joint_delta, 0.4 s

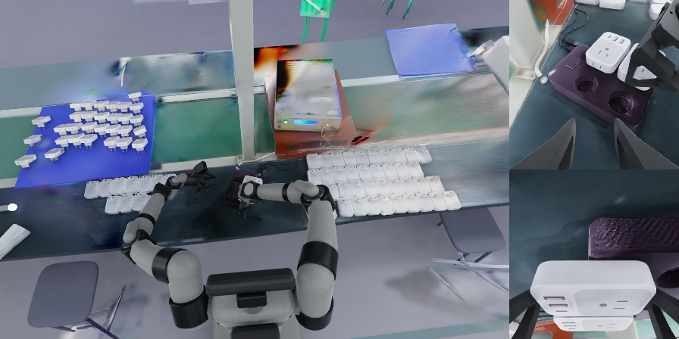R joints -71 12 -96 -74 -34 5 -53, 491 -4 61, 35 -12 -93, 34 94 1, 89. L joints -40 40 -46 -65 33 -10 -60, 544 140 117, 18 -85 -50, -98 -21 0, 34. Camera -138 -11 1255, 54 -2 -84, -7 -100 -2

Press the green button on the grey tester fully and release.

R471536512448534520501501 L500500500500500500500501
